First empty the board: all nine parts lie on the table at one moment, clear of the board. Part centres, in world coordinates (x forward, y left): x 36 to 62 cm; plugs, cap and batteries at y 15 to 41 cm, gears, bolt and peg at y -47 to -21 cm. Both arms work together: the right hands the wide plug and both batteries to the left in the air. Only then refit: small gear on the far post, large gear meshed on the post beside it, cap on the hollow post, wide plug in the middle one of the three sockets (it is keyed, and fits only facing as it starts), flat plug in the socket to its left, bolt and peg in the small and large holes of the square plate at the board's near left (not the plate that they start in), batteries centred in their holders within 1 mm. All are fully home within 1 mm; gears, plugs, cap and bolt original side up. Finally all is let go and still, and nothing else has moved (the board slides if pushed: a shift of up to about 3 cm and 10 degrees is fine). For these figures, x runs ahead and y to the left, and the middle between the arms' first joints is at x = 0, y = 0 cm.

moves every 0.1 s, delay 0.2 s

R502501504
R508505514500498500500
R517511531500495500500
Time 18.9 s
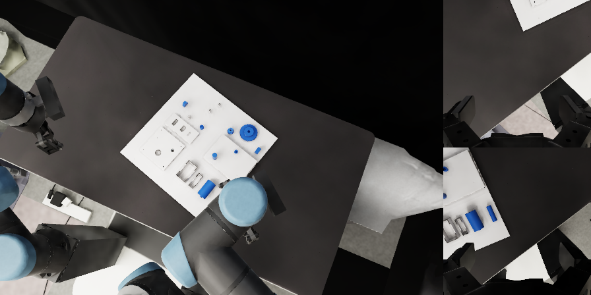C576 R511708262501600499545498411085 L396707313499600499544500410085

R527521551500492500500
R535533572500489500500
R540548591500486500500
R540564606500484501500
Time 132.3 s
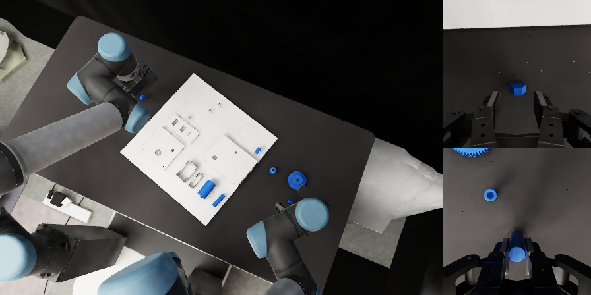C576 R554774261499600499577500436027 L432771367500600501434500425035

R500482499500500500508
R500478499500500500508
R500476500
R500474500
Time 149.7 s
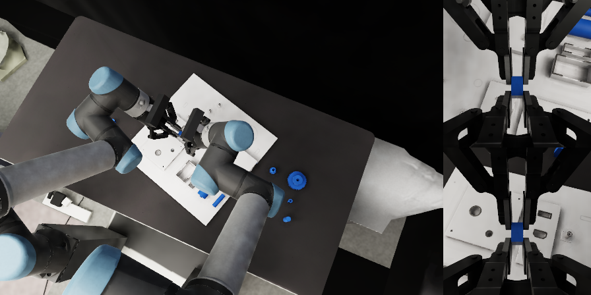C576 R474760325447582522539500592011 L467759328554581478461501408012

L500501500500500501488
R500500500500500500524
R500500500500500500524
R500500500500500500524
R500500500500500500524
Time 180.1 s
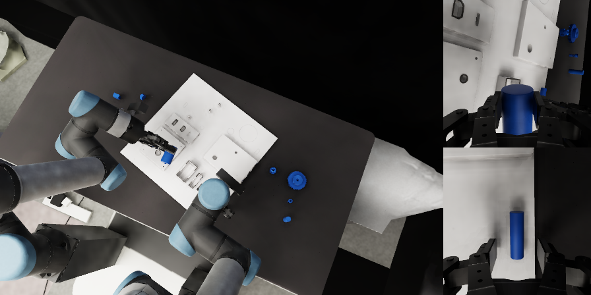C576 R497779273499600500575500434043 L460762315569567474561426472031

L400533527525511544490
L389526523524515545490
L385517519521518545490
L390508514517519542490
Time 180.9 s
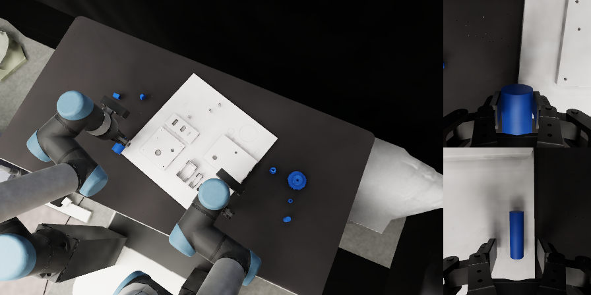C576 R497779273499600500575500434043 L415773325509600496580491440031

L484498501502503505490
L492498501501502503490
L495499500
L497499500
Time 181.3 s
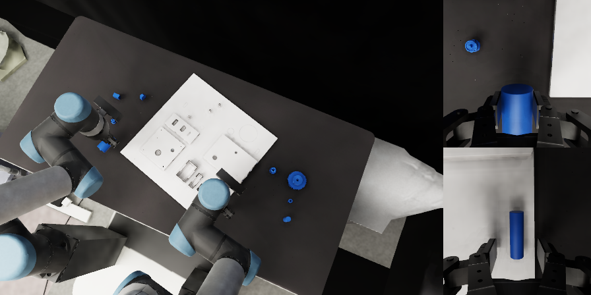C576 R497779273499600500575500434043 L409773326500600499577499437031

hold
hold
hold
hold
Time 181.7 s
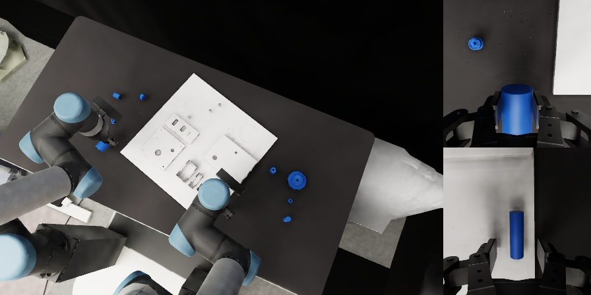C576 R497779273499600500575500434043 L408773326499600499577500436031

hold
L501506500
L501518500
L501523500
L501521500
L501516500
L500510500
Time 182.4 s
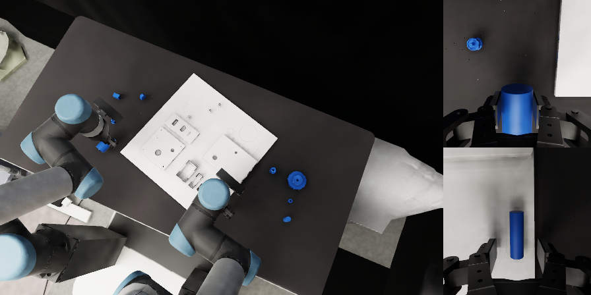C576 R497779273499600500575500434043 L408776326499600499577500436031

L500506500
L500503500
L500502500
hold
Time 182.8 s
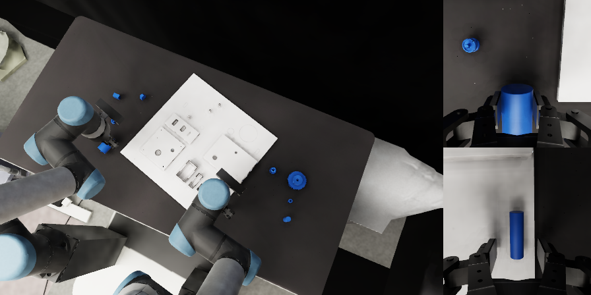C576 R497779273499600500575500434043 L408778326499600499577500436031

hold
hold
R500500500500500500460 L500500500500499499514
R500500500500500500460 L500499500500499499510
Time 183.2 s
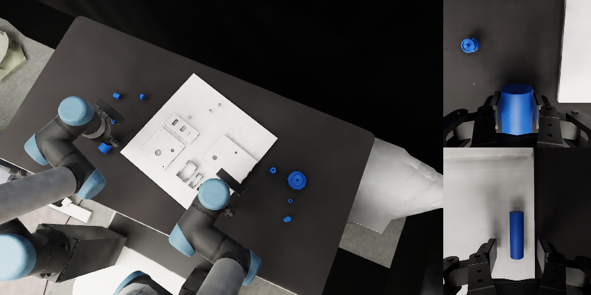C576 R497779273499600500575500434043 L408778326499600499577500436031

R500500500500500500460 L500499500500499499510
L500499500500500500510
R500500500500500500465 L500499500500500500510
R500500500500500500480
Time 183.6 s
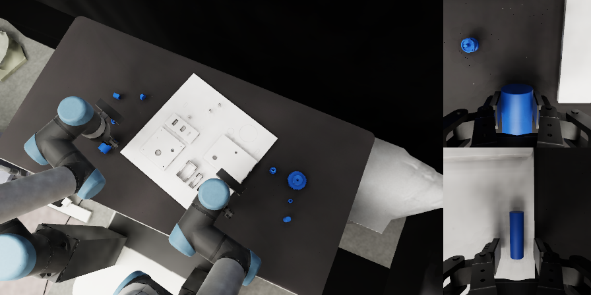C576 R497779273499600500575500434020 L408778326500600499577500437043

R500500500500500500487 L500495500
R500500500500500500487 L500490500
R500500500500500500487 L501487500
L501485501
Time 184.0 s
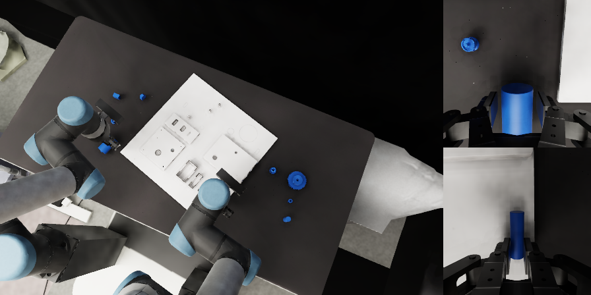C576 R497779273499600500575500434014 L408778326500600499577500437041

L501485501
L501488501
R500494500 L501487501
R500488500 L501485501
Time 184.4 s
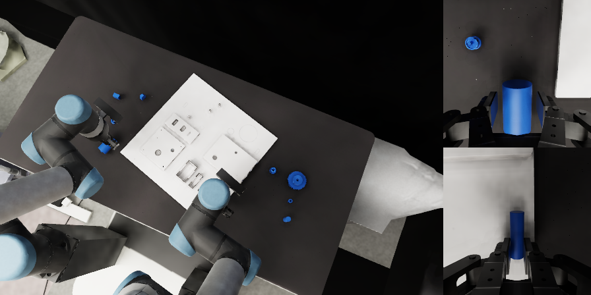C576 R497779273499600500575500434014 L408775326499600499577500437041

R500483500 L501483501
R500479500 L501482501
R500479500 L501483501
R500484500 L501487501
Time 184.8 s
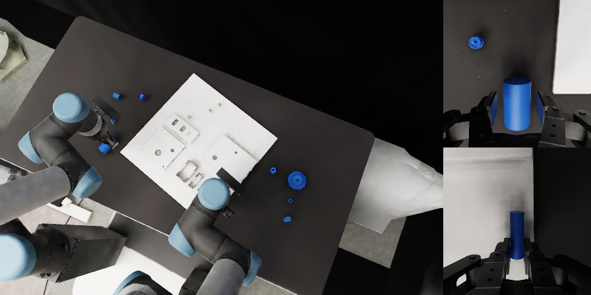C576 R498776273499600500575500434014 L408771325499600499577500437041

R500489500 L501491501
R500493500 L501494501
R500497500 L501497501
R500498499 L501498501
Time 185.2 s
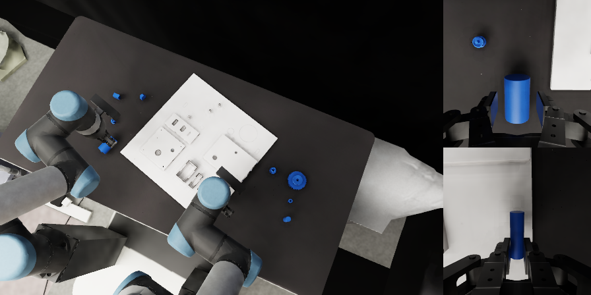C576 R498772274499600500575500434014 L408769326499600499577500437041

R500500499
hold
hold
hold
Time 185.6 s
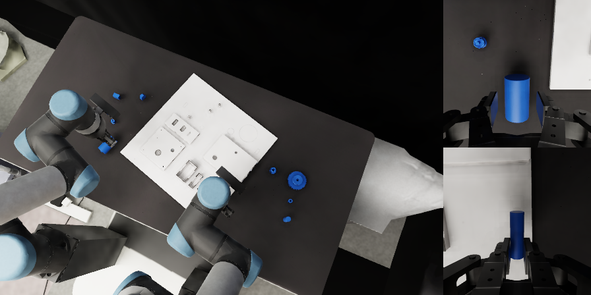C576 R498771273499600500575500434014 L408768326500600499577500437041

hold
L505502499500499498500
L517503498498496493500
L536504495495493486500
L557504492491489477500
L576501489487485469500
L590494486483483462500
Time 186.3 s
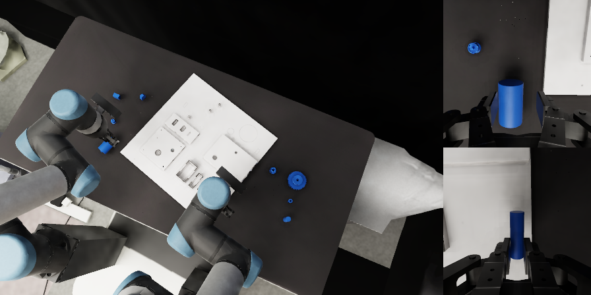C576 R498772273500600500575500434014 L413768325507600497579493439041

L597485484479483458500
L597475481476485456500
L590467478474488456500
L579461476474491459500
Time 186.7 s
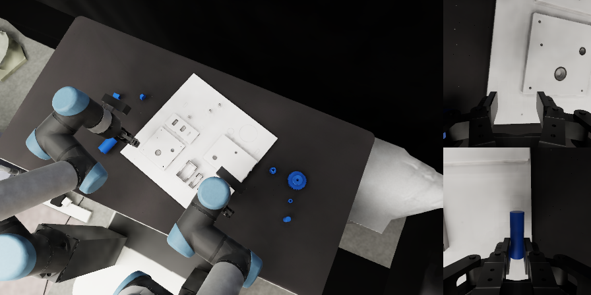C576 R498772273499600500575500434014 L435767322539591487579460454041

L564460475476494463500
L547463477479497469500
L532470482484499477500
L518480488489500485500
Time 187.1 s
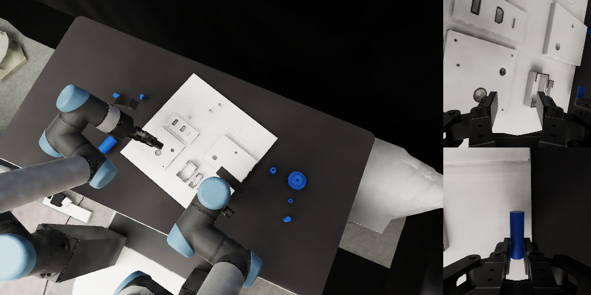C576 R498772273499600500575500434014 L454758317568569474563428471041

L509488493493500492500
L504494497496500496500
L501498499
hold
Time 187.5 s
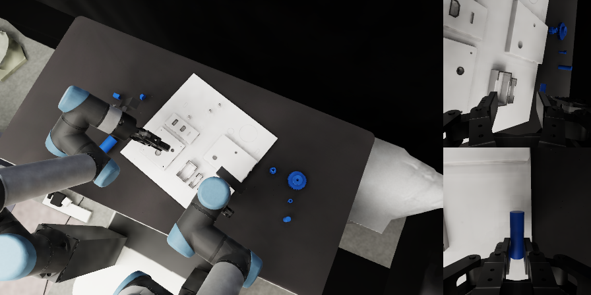C576 R498772273499600500575500434014 L458753314575558469553419477041

hold
hold
R497500502501499501490
R490501506502497505490
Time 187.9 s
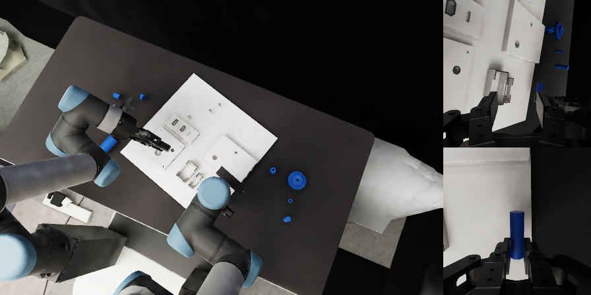C576 R498772273499600500575500434014 L458753314576557468553418478041

R480503512504494511490
R468504520506491518490
R456503527509488525490
R447499534512486531490
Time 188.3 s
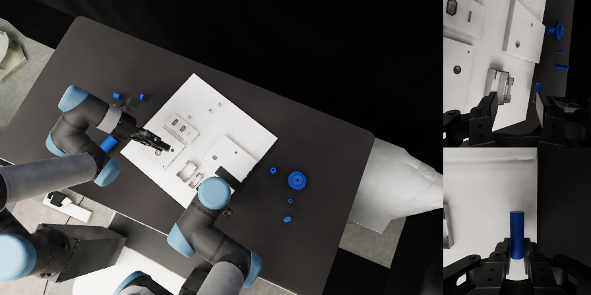C576 R495772275494600501577505436014 L458753314576557468553418478041

R440493540515485535490
R438486545518485538490
R439479549521486539490
R444472551523488538490
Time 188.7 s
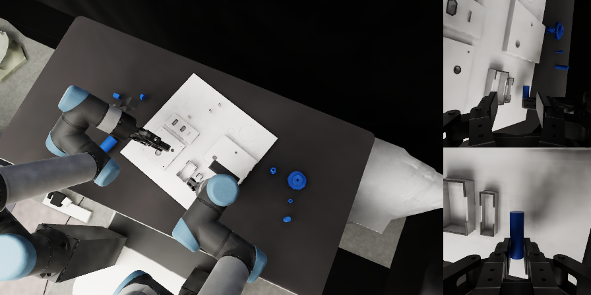C576 R481772283468594509579532447014 L458753314576557468553418478041

R451466551525491536490
R459463549525494533490
R469464545523496529490
R478468538520498524490
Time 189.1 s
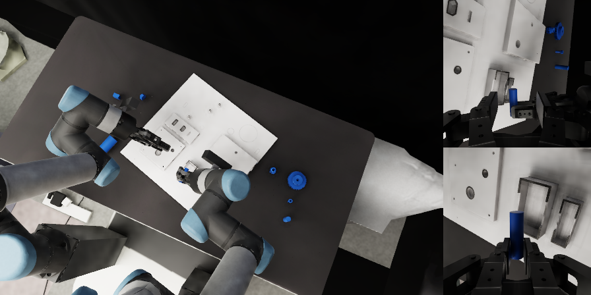C576 R468766295439577520568564464014 L458753314576557468553418478041

R486475529515499518490
R492483519510500511490
R496490511505500506490
R498495506503500503490
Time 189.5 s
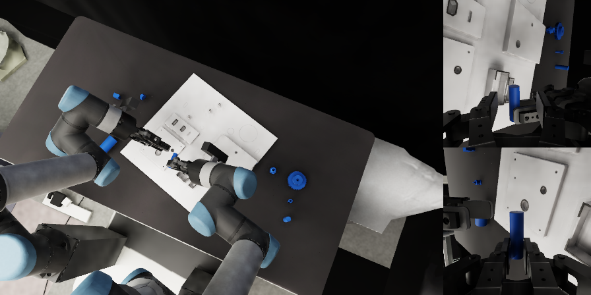C576 R462758303426560530555580476014 L458753314576557468553418478041

R500498503
R500499502
hold
hold
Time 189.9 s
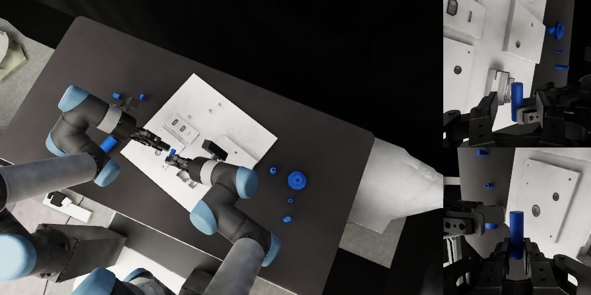C576 R462757304424557531553582478014 L458753314576557468553418478041

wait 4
L506504497
L516512493
L521516491
L518516492
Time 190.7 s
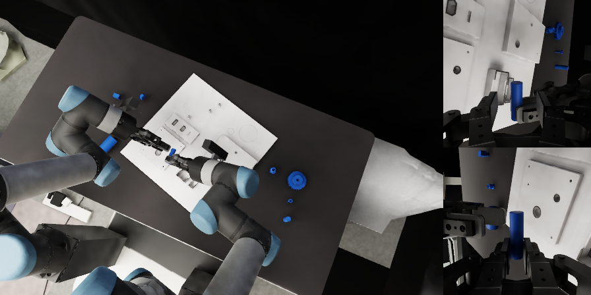C576 R462757305424557531553582478014 L459753313576557468553418478041

L513512494
L507508497
L504505498
L502503499
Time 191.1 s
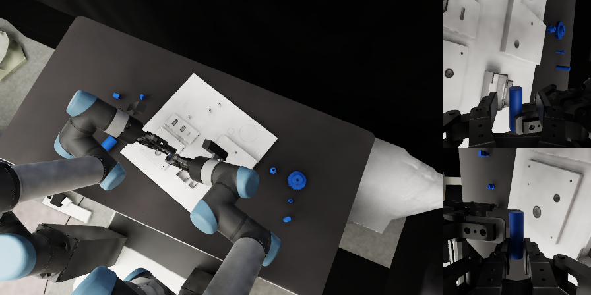C576 R462757305424557531553582478014 L463756311576557468553418478041

L501502500
L500502500
hold
hold
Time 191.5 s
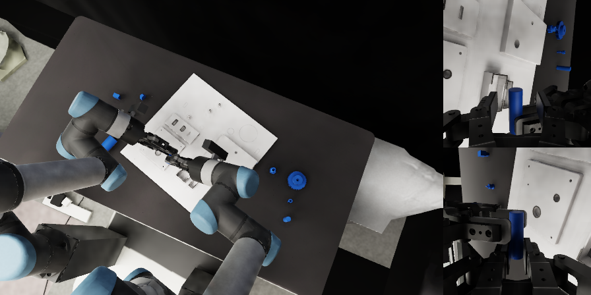C576 R462757305424557531553582478014 L464757311576557468553418478041

hold
hold
L500500501501501500460
L499499501501501500460
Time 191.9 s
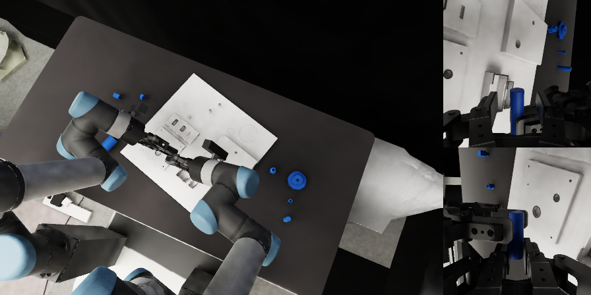C576 R462757305424557531553582478014 L464757311576557468553418478041

L499499501501501500460
L499499500
L500499501500500499468
L500499501500500499484
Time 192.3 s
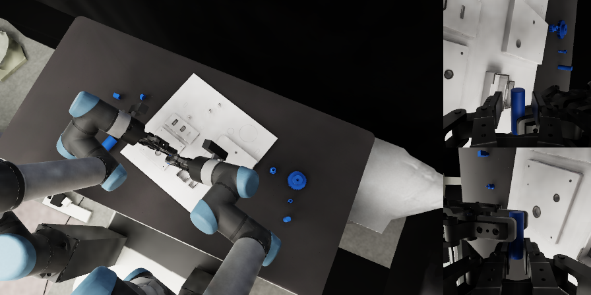C576 R462757305424557531553582478014 L464757311575557468553418477016

L500499501500499499486
L500499501500499500486
L500499500500499500486
R500500499499500500522
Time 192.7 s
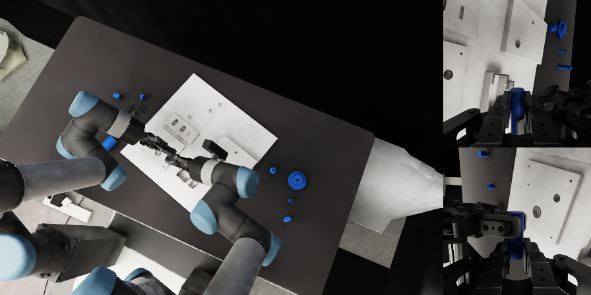C576 R462757305424557532553582479014 L464757311576557468552418477014

R500501499499500500522
R500501499499500500522
R500501499499500500522
R505497497499500500519
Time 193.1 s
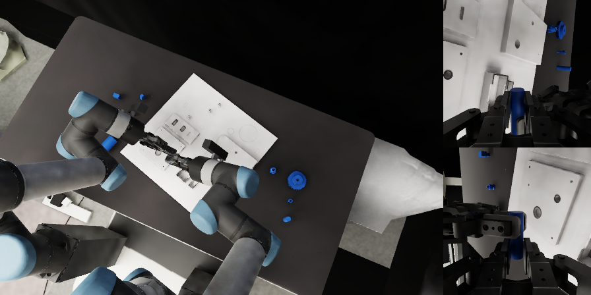C576 R462757305424557532553582478016 L464757311576557468552418478014

R509494496500500500505
R514490494
R514490495
R511492496
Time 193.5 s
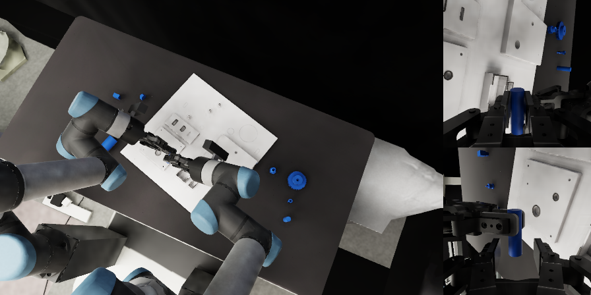C576 R463756304424557531553582478035 L464757311576557469552418478014

R507494498
R504496499
R502497500
R502498501
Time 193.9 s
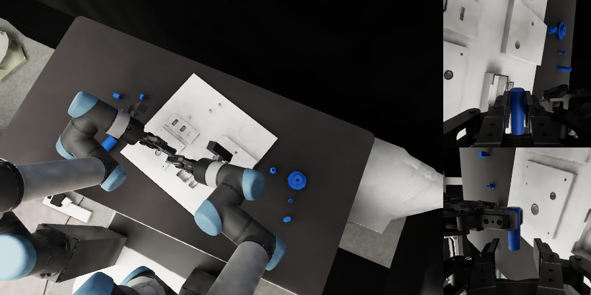C576 R465755303424557531553582478035 L463757311576557469553418478014

R501499501
hold
hold
hold
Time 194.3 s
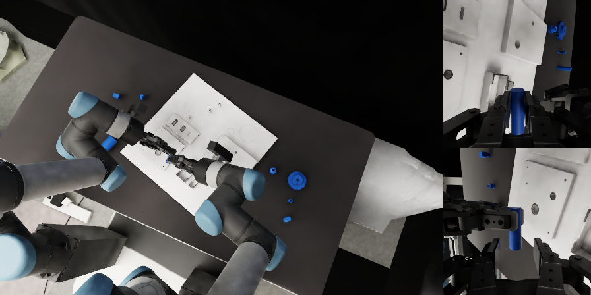C576 R466754303424557531553582478035 L464757311576557469553418478014

hold
L500503504501500501490
L499510514504500505490
L495521528509499511490
L489531545515499519490
L480539560520500526490
L468543571524503533490
L454541576526506539490
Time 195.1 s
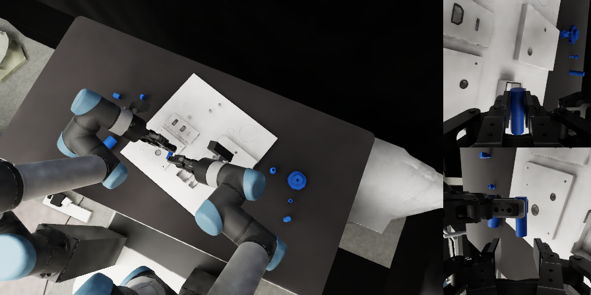C576 R466754303424557531553582478035 L462763318569567474561426472014

L440534577526511543490
L430524574524514545490
L424512568521517544490
L425501559518518541490
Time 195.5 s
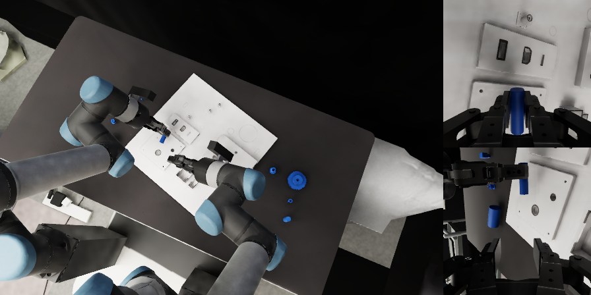C576 R466754303424557532553582478035 L452773336542590488578457455014

L433493548514516536490
L447490535510513527490
L465491523506509518490
L479493514503505510490
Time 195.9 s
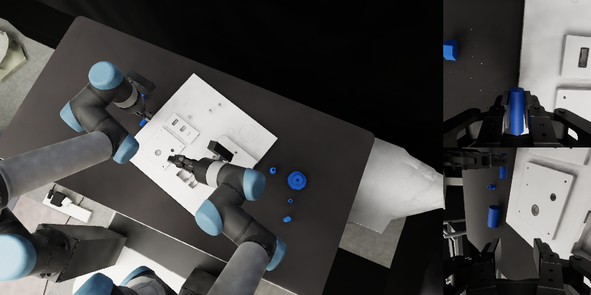C576 R466754303424557532553582478035 L435774349510600498580491440014

L489495509502503505490
L494497506
L497498504
L498498503
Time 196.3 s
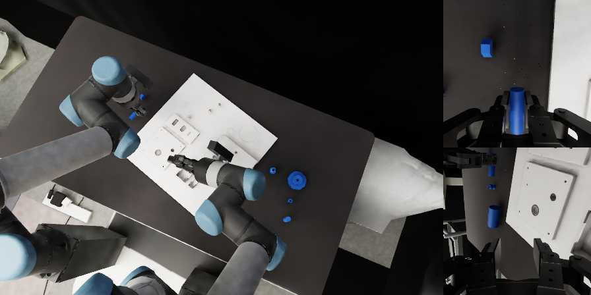C576 R466754303424557532553582478035 L430773351501600500577499436014

L498498503
L499499502
hold
hold
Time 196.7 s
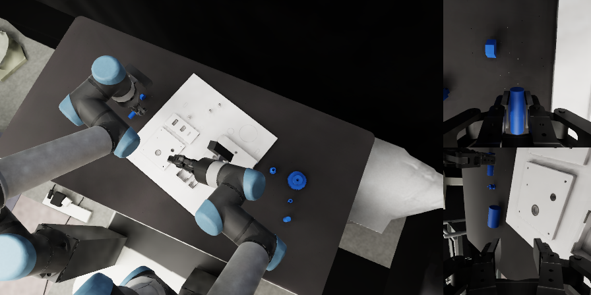C576 R466754303424557532553582478035 L430772352501600500577500436014

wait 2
L501508500
L501524499
L501532499
L500530498
L499523498
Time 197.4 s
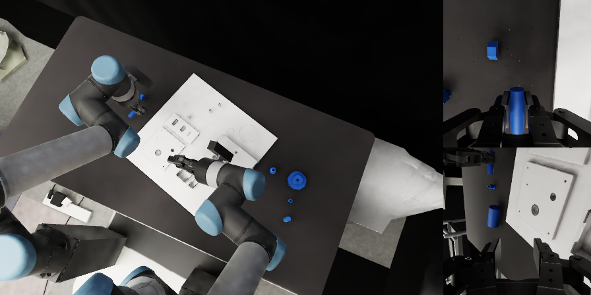C576 R466754303424557531553582478035 L430774353501600501577500436014

L499515498
L499509498
L499506498
L499505497
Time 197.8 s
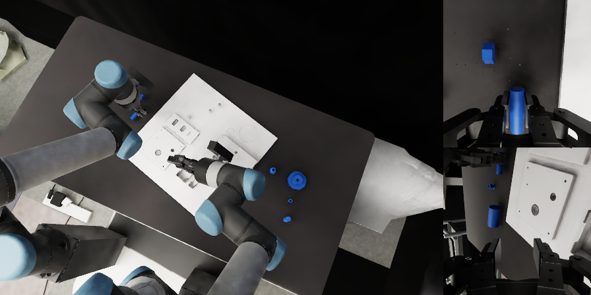C576 R466754303424557531553582478035 L430779353501600501577500436014

L499504498
L499503498
hold
hold
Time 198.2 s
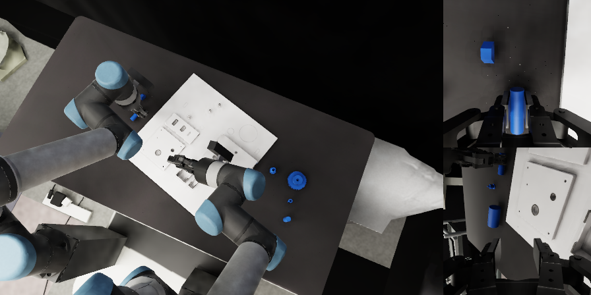C576 R466754303424557531553582478035 L430780352501600501577500436014

hold
hold
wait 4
L501499500500500500514
L501498500500500500509
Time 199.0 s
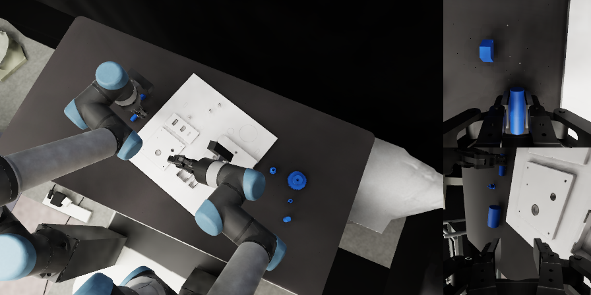C576 R466754303424557531553582478035 L429780352501600500577500436014

L501498500500500500509
L501498500500500500509
L501492501500500500516
L501487501
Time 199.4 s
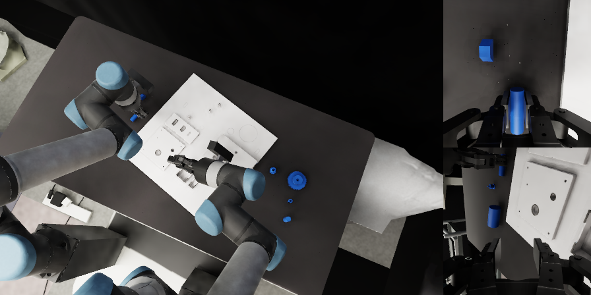C576 R466754303424557531553582478035 L429780352501600500577500436025

L501481501500500500507
L500478500500500500507
L500476500
L500480500
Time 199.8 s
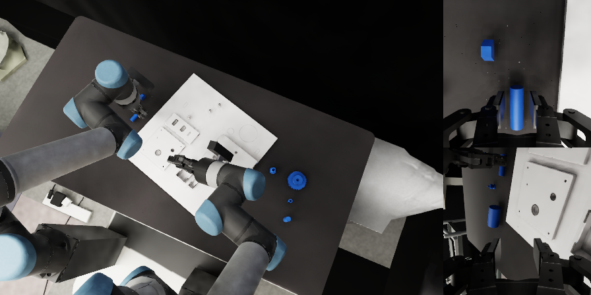C576 R466754303424557531553582478035 L430777352500600500577500436030

L500486501
L500491501
L500495501
L500498501
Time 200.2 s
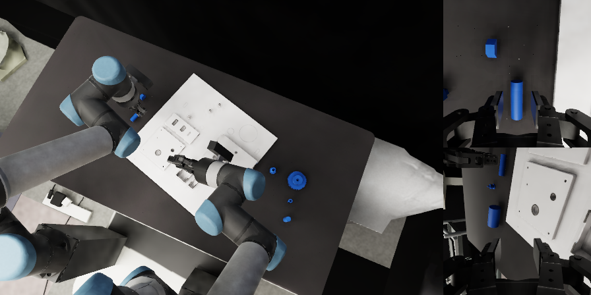C576 R466754303424557531553582478035 L430773352500600500577500436030

hold
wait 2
L504498515
L510497544500503500500
L511497558500504500500
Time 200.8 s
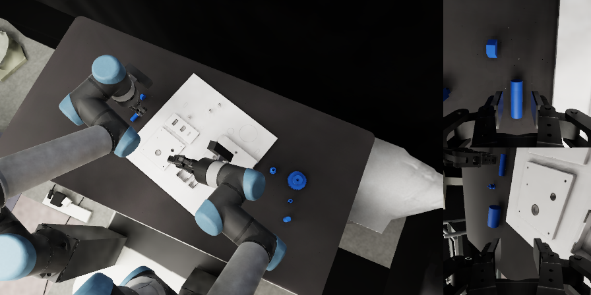C576 R466754303424557531553582478035 L430772352500600500577500436030

L509499551499503501500
L505500537
L502502521
L500503510
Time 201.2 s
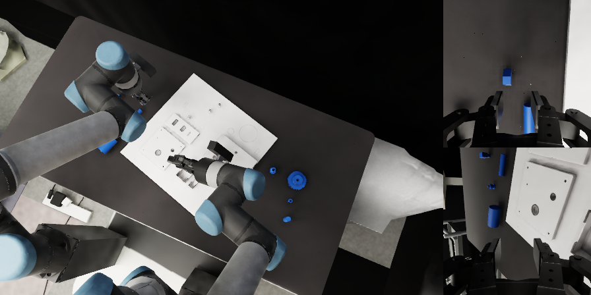C576 R466754303424557531553582478035 L433771364501600500575500434030

L499503505
L499504502
L498503501
L499503500
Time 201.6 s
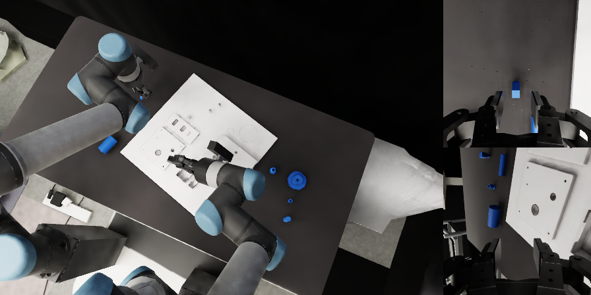C576 R466754303424557531553582478035 L433771367500600500575500434030

L499502499
hold
hold
hold
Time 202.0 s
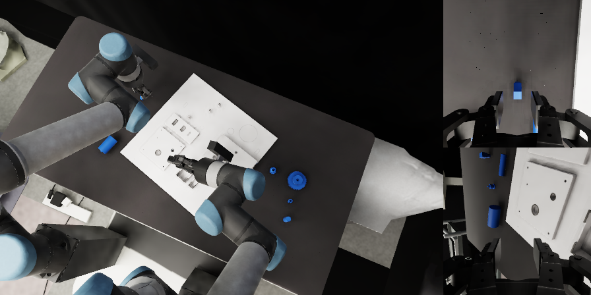C576 R466754303424557531553582478035 L433772367500600499575500434030

L500506499
L500518499
L501524499
L501522500
L501516500
L501509500
